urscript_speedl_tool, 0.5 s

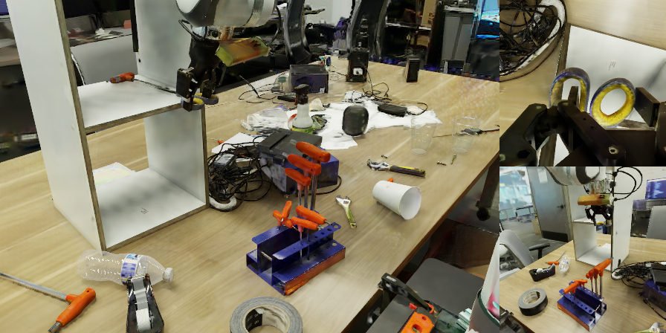R -121 315 949, -24 96 15, -55 0 -83, 55. Camera 634, 0 45 89, 100 0 0

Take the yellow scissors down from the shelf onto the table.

speedl(in_tool([0.055, -0.016, -0.079, -0.09, -0.02, -0.29]), a=5)
rq_move(210)
